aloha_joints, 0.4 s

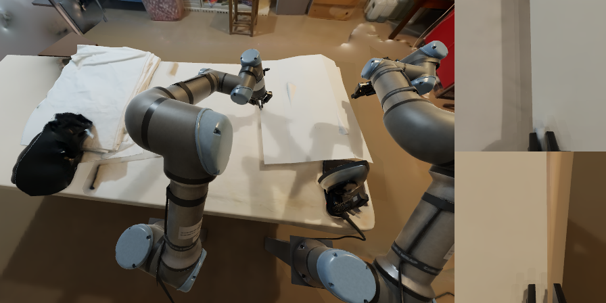R joints -106 -144 -53 -66 108 -19, 800 -576 48, 18 27 -94, 9 -96 -26, 18. L joints -104 -131 -79 -50 78 -22, 694 -75 53, 12 -25 -96, 9 -96 26, 11. Camera 78 3 769, 41 9 -91, 11 -99 -5
[-1.822, -2.287, -1.372, -0.875, 1.353, -0.380, 0.13, -1.841, -2.519, -0.933, -1.156, 1.887, -0.325, 0.20]

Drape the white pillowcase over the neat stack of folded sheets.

[-1.819, -2.292, -1.375, -0.876, 1.350, -0.378, 0.33, -1.842, -2.521, -0.943, -1.144, 1.887, -0.326, 0.33]
